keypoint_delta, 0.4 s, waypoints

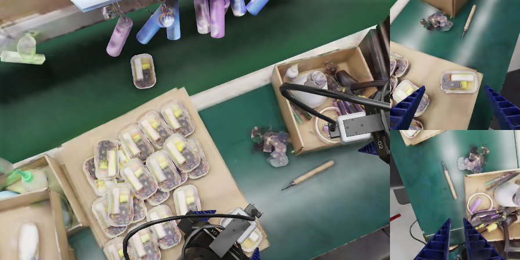R 300 723 211, -21 98 -3, -16 0 99, 24. L 74 795 59, 42 76 48, 75 0 -66, 102. Camera 879, 0 95 31, 100 0 0

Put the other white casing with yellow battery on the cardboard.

R500500500499500504501500495 L484477496503499498497499504
